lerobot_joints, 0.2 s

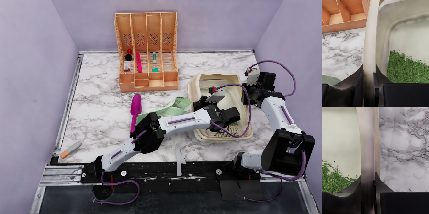R joints -13 74 51 -26 -7 -17, 326 -367 119, 65 -3 -76, 7 -99 9, 11. L joints -74 137 127 -62 -69 -55, 288 -125 145, 93 17 -34, 7 -95 -29, 11. Camera -176 61 928, 50 -2 -87, -2 -100 1
{"right_j1.pos": -12.8, "right_j2.pos": 74.4, "right_j3.pos": 51.4, "right_j4.pos": -26.2, "right_j5.pos": -6.7, "right_j6.pos": -16.6, "right_grip.pos": 12, "left_j1.pos": -74.1, "left_j2.pos": 137.3, "left_j3.pos": 126.5, "left_j4.pos": -62.4, "left_j5.pos": -69.0, "left_j6.pos": -54.6, "left_grip.pos": 13}

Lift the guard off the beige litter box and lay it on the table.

{"right_j1.pos": -11.3, "right_j2.pos": 73.5, "right_j3.pos": 56.0, "right_j4.pos": -29.6, "right_j5.pos": -4.4, "right_j6.pos": -18.7, "right_grip.pos": 0, "left_j1.pos": -74.3, "left_j2.pos": 135.5, "left_j3.pos": 124.1, "left_j4.pos": -59.9, "left_j5.pos": -71.1, "left_j6.pos": -54.8, "left_grip.pos": 0}
